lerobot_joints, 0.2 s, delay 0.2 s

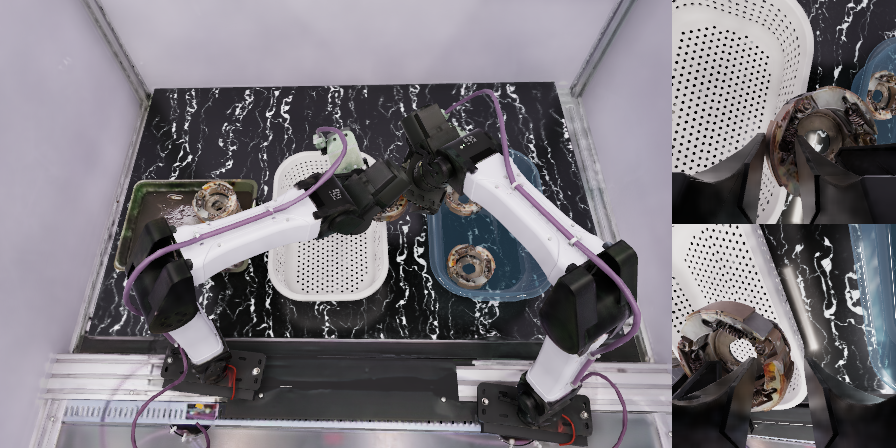R joints 37 102 95 -57 3 53, 319 -35 193, 39 23 -89, -22 -92 -33, 41. L joints -52 94 79 -44 -41 -67, 312 48 199, 77 9 -64, 33 -91 27, 27. Camera -161 -2 973, 47 10 -88, 13 -99 -4
{"right_j1.pos": 37.4, "right_j2.pos": 102.1, "right_j3.pos": 95.3, "right_j4.pos": -56.6, "right_j5.pos": 3.1, "right_j6.pos": 53.3, "right_grip.pos": 48, "left_j1.pos": -52.3, "left_j2.pos": 93.5, "left_j3.pos": 79.1, "left_j4.pos": -43.6, "left_j5.pos": -41.1, "left_j6.pos": -66.6, "left_grip.pos": 31}

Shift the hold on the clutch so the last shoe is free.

{"right_j1.pos": 37.4, "right_j2.pos": 101.9, "right_j3.pos": 95.0, "right_j4.pos": -55.6, "right_j5.pos": 3.2, "right_j6.pos": 53.0, "right_grip.pos": 48, "left_j1.pos": -52.3, "left_j2.pos": 93.5, "left_j3.pos": 79.1, "left_j4.pos": -43.6, "left_j5.pos": -41.1, "left_j6.pos": -66.6, "left_grip.pos": 0}
